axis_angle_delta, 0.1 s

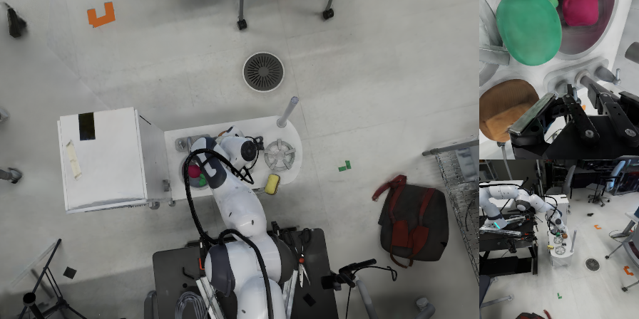R 715 129 64, 24 51 -83, -3 86 52, 28. Camera 496 -5 1439, 10 0 -99, -10 -99 -1

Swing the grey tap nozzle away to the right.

position: -1.6 -2.0 2.8; rotation: 0.07 0.94 -0.34 2.5; gripper: 2.8
